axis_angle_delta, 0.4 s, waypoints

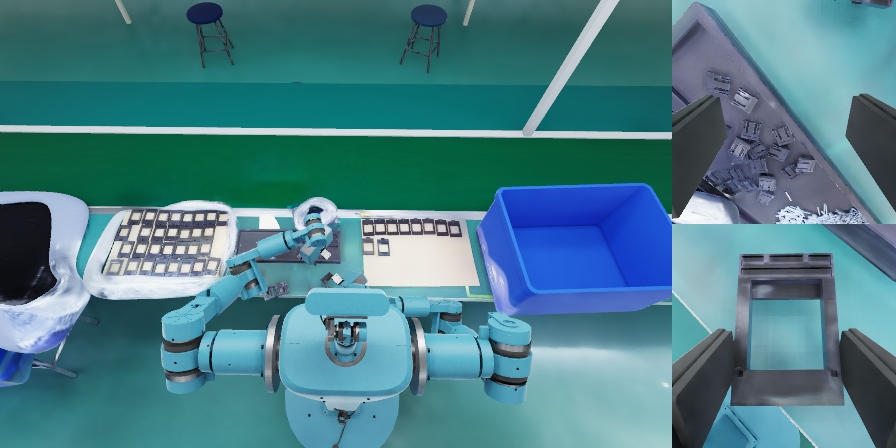R 350 35 43, 40 41 -82, 71 -71 0, 51. L 455 103 86, 1 -2 -100, -81 59 -2, 61. Camera -166 12 1403, 51 2 -86, 2 -100 -1

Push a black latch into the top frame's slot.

right rotation: 0.94 -0.18 0.29 0.1; gripper: 4.0
left position: 6.5 5.1 -3.9; rotation: 0.07 0.06 -1.00 5.7; gripper: 6.1
